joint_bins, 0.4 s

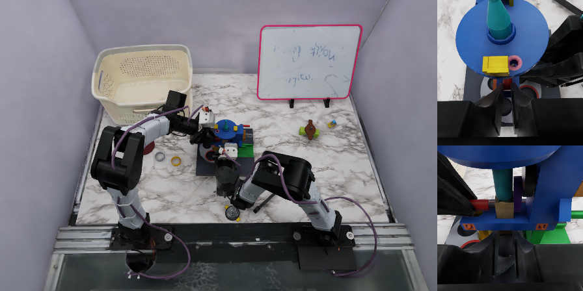R joints 67 128 48 77 67 3, 314 19 61, 100 -3 -4, -3 -100 -1, 20. L joints -19 104 65 -18 61 55, 335 60 107, -2 -91 -42, -100 4 -2, 12. Camera -168 55 940, 49 -1 -87, -1 -100 1

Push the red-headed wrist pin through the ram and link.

128 128 128 128 128 128 41 126 126 124 138 126 124 0
